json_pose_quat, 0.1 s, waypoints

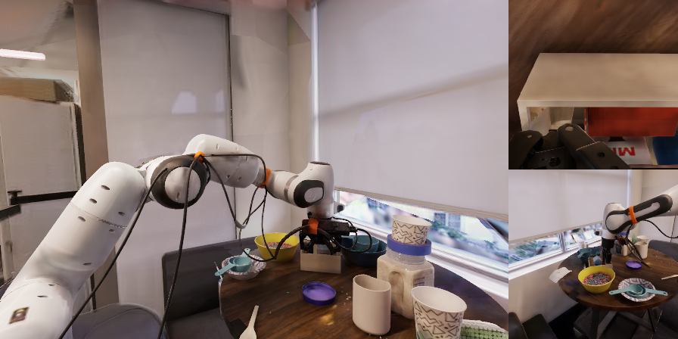R 741 110 32, 10 12 -99, -77 63 0, 68. Camera 172 -554 407, 43 90 -7, 90 -44 -2
{"arm": {"position": [0.741, 0.110, 0.032], "rotation": [0.069, -0.426, 0.901, 0.033], "gripper": 0.068}}

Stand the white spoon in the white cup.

{"arm": {"position": [0.741, 0.110, 0.062], "rotation": [0.070, -0.429, 0.900, 0.037], "gripper": 0.069}}
